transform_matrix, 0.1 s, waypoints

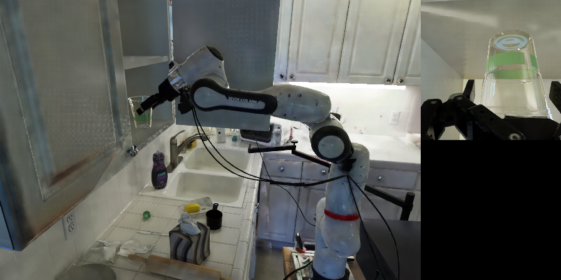R 694 -130 560, 78 -18 -60, 22 97 0, 87. Camera 358 871 811, 9 -94 -34, -100 -9 0
matrix: -0.589 0.225 0.776 0.694 0.135 0.974 -0.180 -0.130 -0.796 -0.001 -0.605 0.560; gripper: 0.087

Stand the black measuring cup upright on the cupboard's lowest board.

matrix: -0.583 0.228 0.780 0.653 0.134 0.974 -0.184 -0.121 -0.802 -0.003 -0.598 0.567; gripper: 0.088
